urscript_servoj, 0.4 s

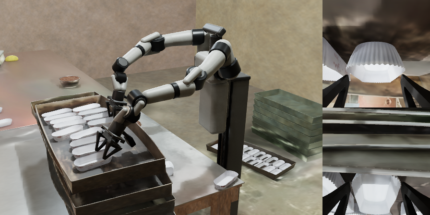R joints -86 9 -81 -57 -38 -47 -46, 528 25 266, 27 4 -96, -15 99 -1, 67. L joints -63 29 -34 -39 -109 -48 -8, 651 370 265, 60 9 -80, -23 97 -7, 67. Camera 858 1644 914, -31 -89 -34, -94 33 0
servoj([-1.5074, 0.1519, -1.4150, -1.0010, -0.6699, -0.8148, -0.8040]) # right
rq_move(64) # right
servoj([-1.0930, 0.5062, -0.5928, -0.6812, -1.9063, -0.8301, -0.1399]) # left
rq_move(65) # left

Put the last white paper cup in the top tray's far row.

servoj([-1.5235, 0.1690, -1.4182, -1.0200, -0.6457, -0.8097, -0.8126]) # right
rq_move(61) # right
servoj([-1.1277, 0.5417, -0.6749, -0.7003, -1.8021, -0.8341, -0.1577]) # left
rq_move(63) # left
